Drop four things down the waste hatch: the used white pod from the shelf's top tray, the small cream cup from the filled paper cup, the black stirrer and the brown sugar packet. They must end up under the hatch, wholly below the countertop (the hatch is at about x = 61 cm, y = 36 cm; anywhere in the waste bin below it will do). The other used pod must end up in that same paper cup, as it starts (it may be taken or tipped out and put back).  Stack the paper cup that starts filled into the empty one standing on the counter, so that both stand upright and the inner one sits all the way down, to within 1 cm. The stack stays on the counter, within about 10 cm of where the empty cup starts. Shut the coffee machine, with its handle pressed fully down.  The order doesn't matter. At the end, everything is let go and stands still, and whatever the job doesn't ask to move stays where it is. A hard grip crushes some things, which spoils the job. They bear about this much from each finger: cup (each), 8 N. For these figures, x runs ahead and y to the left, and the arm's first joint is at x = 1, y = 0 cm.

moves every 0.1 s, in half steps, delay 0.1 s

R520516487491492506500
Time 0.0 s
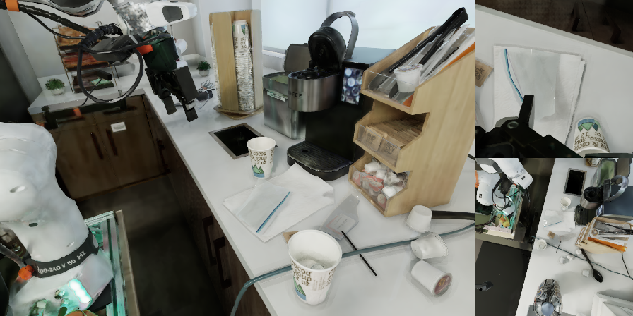C529 R467548382516599504436507576088e350489329

R538532474480486510500
R558546461472478514500
R572552452467476517500
R582550452465474519500
R586550450465474519500
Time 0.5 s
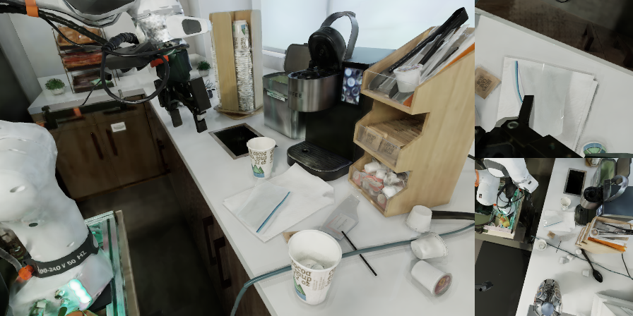C529 R473556376509599491428513568088e359482333

R589548450465472519500
R589548450465472519500
R589546450465472519500
R589546450465474519500
R589546450465474519500
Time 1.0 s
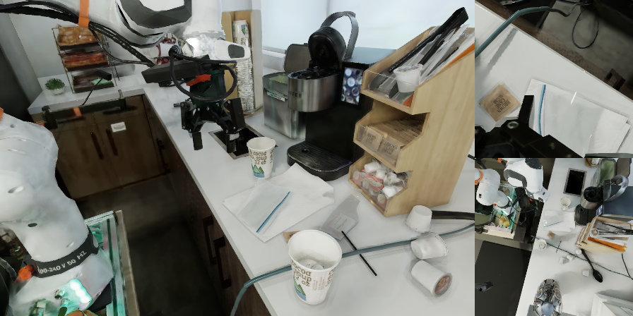C529 R485566368501596471416517552088e378473342

R587548448465474519500
R587548448468472518500
R588548451468472518500
R588548451468472518500
R588548451467472517500
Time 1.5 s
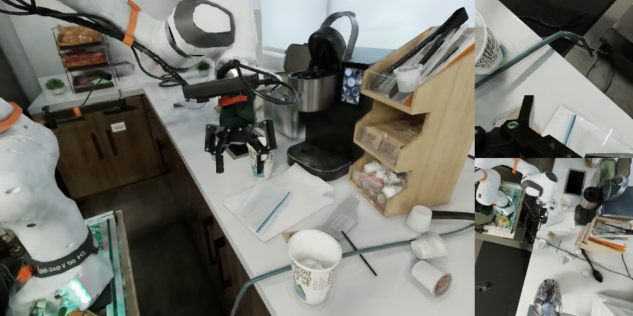C529 R496574361497588453408516537088e395471351

R588550451465472519500
R588550451465474519500
R588550451465474519500
R588550451465474519500
R582544452468476518500
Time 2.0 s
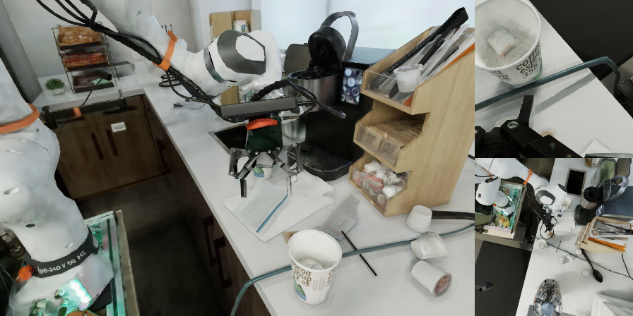C529 R510585352497575434402511517088e415473359

R573538458472478517500
R564530463476482515500
R547514471481486511500
R539508475484490508500
R535502477487490507500
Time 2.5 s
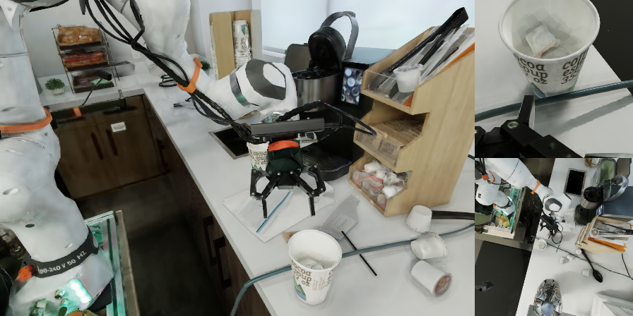C529 R519593347500566424400505505088e428478364

R531500476487492507500
R528500476487492507500
R527500478487492507500
R526500479488492506500
R526500479488494506500
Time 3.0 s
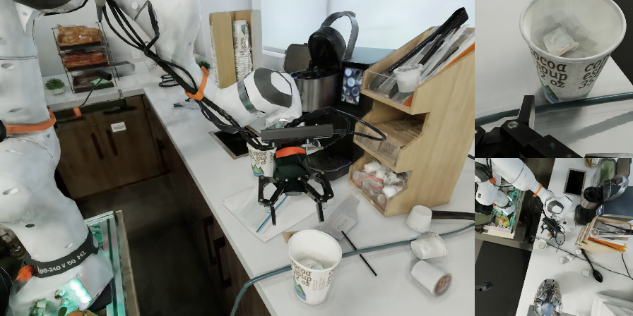C529 R522595345501561421400502500088e432480366

R523498480488494506500
R519496482491496506500
R517492485492496504500
R513490487493498502500
R510486487493498502500
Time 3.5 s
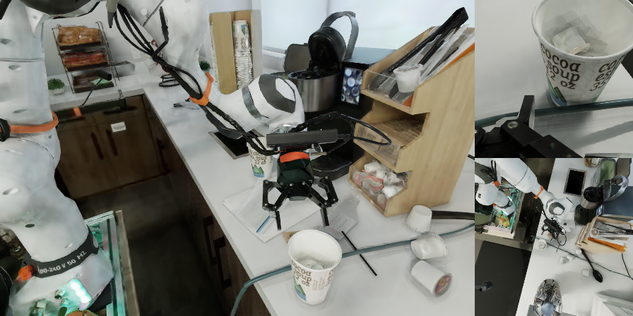C529 R524597344502559419400501498088e435482367

R509486489
R509488489
R509490492
R505494494
R502498497
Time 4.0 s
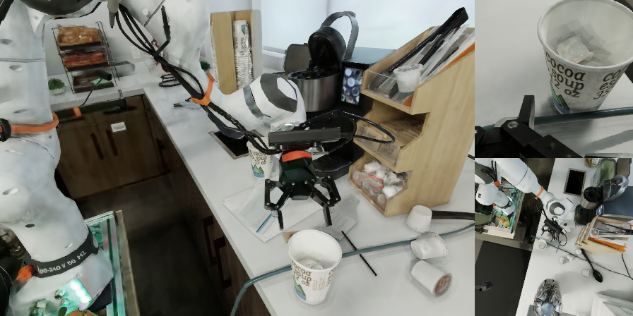C529 R525595342502557418400500498088e435482367

hold
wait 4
R498504483
R496508462
R495512451
R494516445
